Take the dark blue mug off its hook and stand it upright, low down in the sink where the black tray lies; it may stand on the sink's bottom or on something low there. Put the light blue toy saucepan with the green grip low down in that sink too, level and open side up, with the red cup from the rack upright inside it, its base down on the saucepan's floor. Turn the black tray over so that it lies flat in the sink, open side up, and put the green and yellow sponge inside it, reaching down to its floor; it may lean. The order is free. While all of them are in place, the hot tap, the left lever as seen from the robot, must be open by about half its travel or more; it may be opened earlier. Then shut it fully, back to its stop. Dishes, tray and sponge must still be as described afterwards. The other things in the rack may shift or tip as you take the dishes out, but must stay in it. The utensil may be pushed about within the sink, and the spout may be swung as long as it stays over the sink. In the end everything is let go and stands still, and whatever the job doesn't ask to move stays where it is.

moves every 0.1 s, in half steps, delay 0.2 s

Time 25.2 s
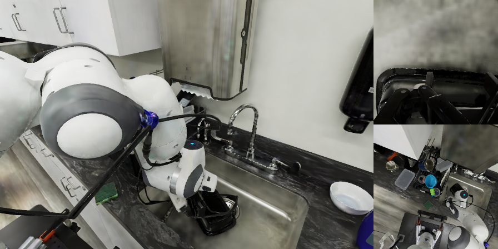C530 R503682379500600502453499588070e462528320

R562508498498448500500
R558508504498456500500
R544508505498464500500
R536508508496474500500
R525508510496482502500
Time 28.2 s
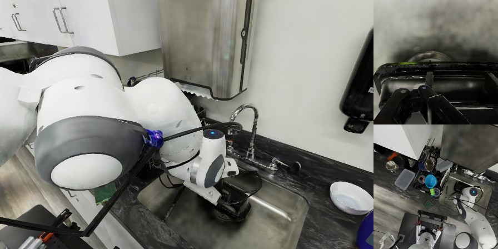C530 R523671383506600507424500565070e464529311

R560450588532496474500
R558464590534496474500
R552480586532498476500
R545500573528498478500
R540510565523498480500
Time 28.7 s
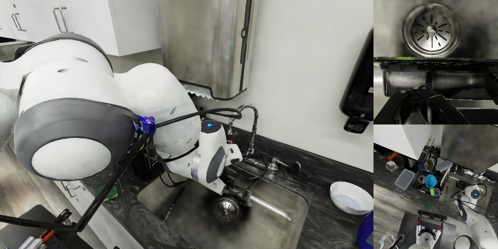C530 R532658394520595525423500564070e463525311

R538522563519498481500
R538532563517498483500
R532550556509498489500
R527564548505498492500
R514578531
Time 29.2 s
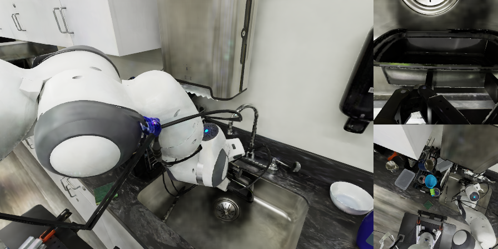C530 R541652405532585541423499564070e464529315

R503590516494500502500
R494594504490500503500
R485596491487500507500
R479598483485500507500
R475598478485500509500
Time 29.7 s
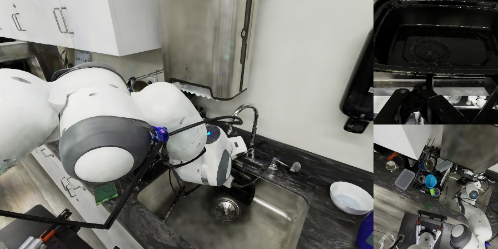C530 R547653413537581546423499564070e465536319

R476546472485498507500
R482490469486498503500
R471438448480498505500
R451406425475498510500
R430380411471496514500
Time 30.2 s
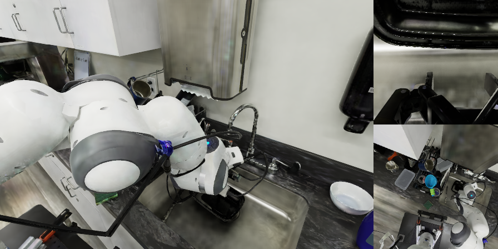C530 R542663410532584543424497564070e466540319

R435402421473496512500
R423402417473494512500
R411398426473494514495
R402384433471494516495
R399368445471494516492
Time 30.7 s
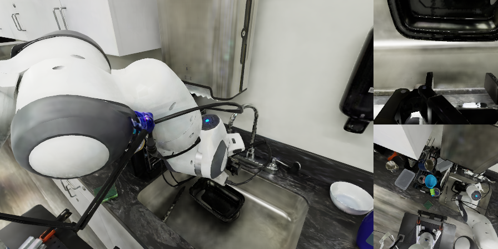C530 R537646401527589535425497566069e461522309

R397360453471494514500
R397360459471492514491
R399362459471492514495
R401366459471494512491
R405366459473494512495
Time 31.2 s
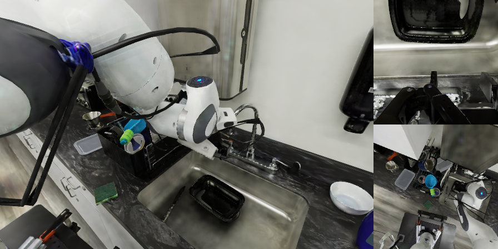C530 R523621399518595526424496565058e449503302

R406366462473494512492
R408366464473494512500
R410366466473494512491
R412364468475494510500
R438400474481494507500
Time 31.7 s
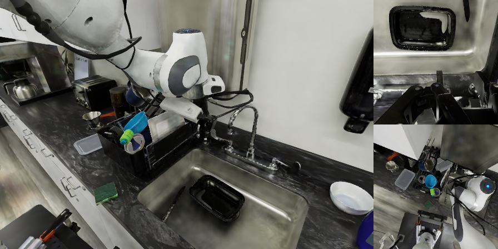C530 R508596398510598516424497565046e432489301

R462438475486494503500
R478474476490494501500
R483492481494496504500
R485496483496496506500
R485496485496494506500
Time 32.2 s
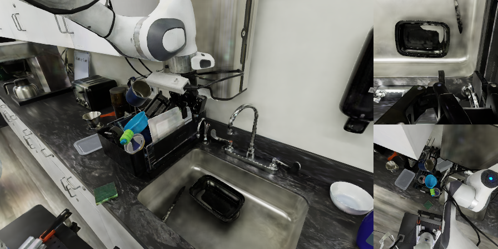C530 R501581396508599508424501565042e418482305

R489494489498494504500
R492492493
R496494496
R498496496
hold
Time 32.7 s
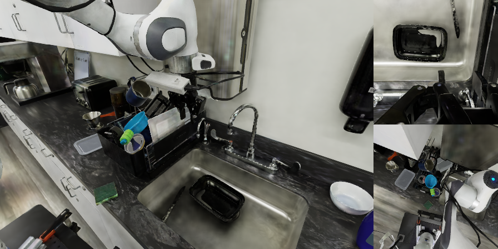C530 R499581394504600507423499563042e417482305

hold
hold
R502504500
hold
hold
